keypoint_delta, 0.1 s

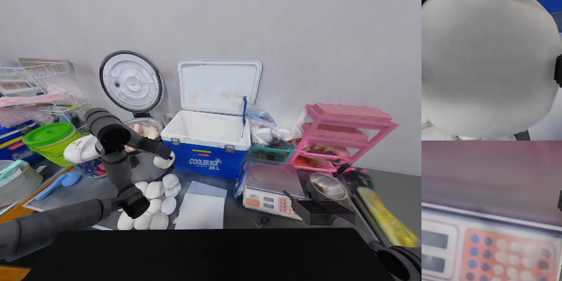R 405 553 271, 2 59 81, 100 0 -2, 92. L -217 414 377, 15 89 42, 94 1 -35, 71. Base. Camera 746, 0 64 77, 100 0 0

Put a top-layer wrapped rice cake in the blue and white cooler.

R500500500500500500500499500 L518463523495491520514492509 B500500500
